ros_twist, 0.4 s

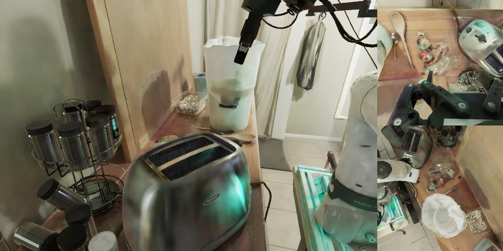R 315 -45 309, 27 12 -96, -7 99 11, 88. Camera 266 517 406, 28 -86 -43, -96 -29 -3

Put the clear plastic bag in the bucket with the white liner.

twist: {linear: {x: 0.111, y: 0.030, z: -0.078}, angular: {x: 0.01, y: 0.15, z: -0.54}}
gripper: {position: 0.088}
